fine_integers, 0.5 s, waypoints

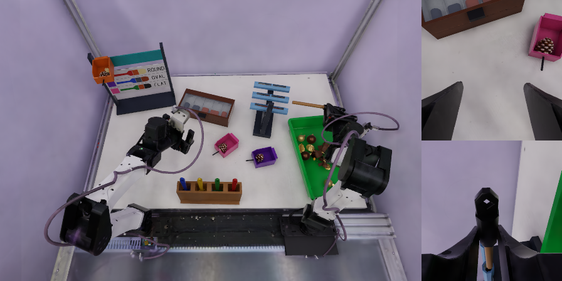R 430 -432 163, 97 -23 -13, -12 2 -99, 22. L 319 155 158, 72 -48 -51, -58 -81 -4, 80. Camera -157 29 973, 48 2 -88, 0 -100 -3
42993,-43179,16271,-11787,14768,-13092,2180,31918,15459,15835,23861,-7936,13887,7957

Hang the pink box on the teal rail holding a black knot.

42993,-43180,16267,-11790,14776,-13086,0,29585,4476,7113,22522,-10636,11610,8006
